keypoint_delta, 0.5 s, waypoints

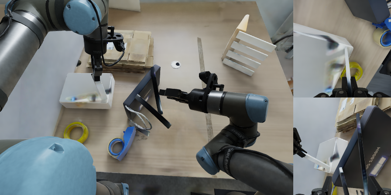R 48 570 310, -77 46 43, 57 81 15, 57. L -223 542 378, -20 91 -36, 35 -27 -89, 7. Camera 791, -4 89 46, 100 4 0

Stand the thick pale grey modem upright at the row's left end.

R521528488499497503508501511 L502513498495502507500498494
